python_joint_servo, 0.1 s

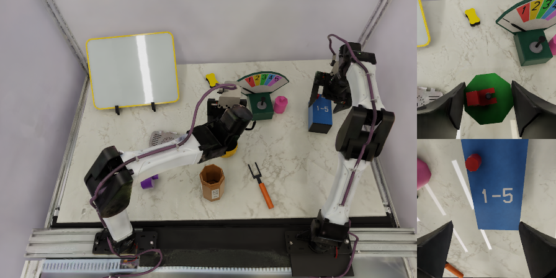R joints -12 130 123 -70 -5 5, 456 -379 108, 25 6 -97, -25 -96 -12, 86. L joints -57 101 78 -8 -50 -24, 359 -21 216, 94 -4 -34, -4 -100 -1, 59. Camera -165 11 963, 50 3 -87, 0 -100 -3
right.servo_j([-0.218, 2.269, 2.142, -1.214, -0.085, 0.082])
right.gripper.move(0.086)
left.servo_j([-0.992, 1.760, 1.365, -0.142, -0.874, -0.419])
left.gripper.move(0.059)

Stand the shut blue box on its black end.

right.servo_j([-0.197, 2.386, 2.335, -1.324, 0.016, 0.017])
left.servo_j([-0.991, 1.758, 1.375, -0.141, -0.871, -0.426])
left.gripper.move(0.019)
